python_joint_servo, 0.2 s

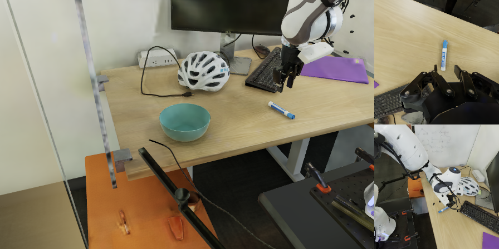R joints -9 7 9 -140 -4 147 -11, 494 1 104, 1 -2 -100, -22 97 -2, 50. Camera -291 715 661, 75 -31 -59, -39 -92 0
arm.servo_j([-0.157, 0.124, 0.159, -2.435, -0.066, 2.570, -0.195])
arm.gripper.move(0.050)

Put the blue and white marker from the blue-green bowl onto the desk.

arm.servo_j([-0.167, 0.105, 0.170, -2.452, -0.037, 2.553, -0.211])
